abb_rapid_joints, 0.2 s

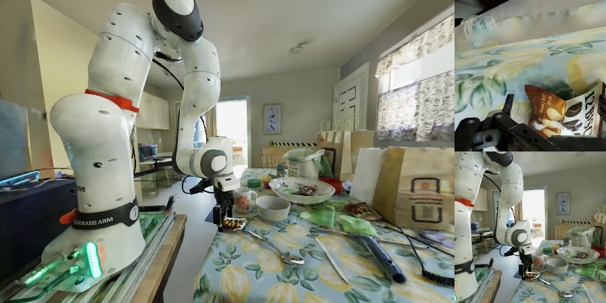R joints 26 18 -4 -163 -28 186 76, 295 175 11, 3 6 -100, 43 90 7, 88. Camera 278 -375 347, 6 99 -9, 100 -6 -3
MoveAbsJ [26.0,18.0,-3.8,-163.4,-28.2,185.8,75.6], vmax, fine, tool0;
g_MoveTo 87.6;

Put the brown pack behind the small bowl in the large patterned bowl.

MoveAbsJ [26.4,20.0,-4.1,-162.2,-27.9,187.5,76.1], vmax, fine, tool0;
